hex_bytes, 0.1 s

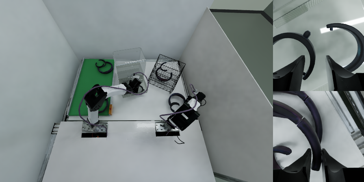R 479 905 342, 25 88 41, 83 3 -55, 15. L 13 882 492, 18 74 65, 97 -3 -24, 34. Camera 964, 3 88 47, 100 -4 0

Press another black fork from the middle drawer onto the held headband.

80B7FE802800800800FFF8038048028008008009DF
